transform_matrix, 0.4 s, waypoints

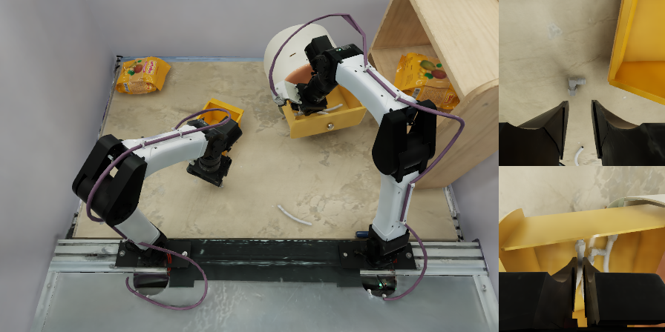R 402 -124 131, 9 38 -92, 96 21 18, 7. L 222 134 45, 15 16 -98, 91 -41 8, 33. Camera -168 31 879, 46 1 -89, 1 -100 -1
right matrix: -0.259 0.961 0.093 0.402 0.901 0.205 0.383 -0.124 0.349 0.183 -0.919 0.131; gripper: 0.007
left matrix: 0.385 0.910 0.152 0.222 0.900 -0.407 0.158 0.134 0.206 0.076 -0.976 0.045; gripper: 0.033

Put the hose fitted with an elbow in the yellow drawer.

right matrix: -0.286 0.951 0.119 0.409 0.898 0.222 0.380 -0.126 0.335 0.215 -0.917 0.136; gripper: 0.000
left matrix: 0.372 0.910 0.183 0.226 0.877 -0.409 0.254 0.151 0.306 0.066 -0.950 0.037
